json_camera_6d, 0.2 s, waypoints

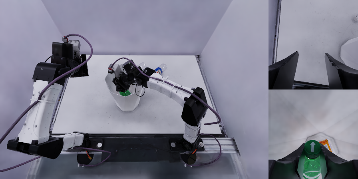R -96 -11 772, -75 18 64, 30 -77 56, 29. L -279 -94 658, -12 -30 95, 99 -6 11, 57. Camera 854, 0 -51 -86
{"right": {"position": [-0.096, -0.011, 0.772], "rotation": [-0.596, -0.610, -0.522, 0.299, -0.772, 0.561], "gripper": 0.029}, "left": {"position": [-0.279, -0.094, 0.658], "rotation": [-0.025, -0.953, -0.303, 0.993, -0.060, 0.106], "gripper": 0.057}}

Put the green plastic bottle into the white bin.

{"right": {"position": [-0.103, 0.007, 0.788], "rotation": [-0.619, -0.587, -0.521, 0.259, -0.780, 0.570], "gripper": 0.000}, "left": {"position": [-0.279, -0.094, 0.658], "rotation": [-0.026, -0.953, -0.301, 0.993, -0.060, 0.105], "gripper": 0.057}}
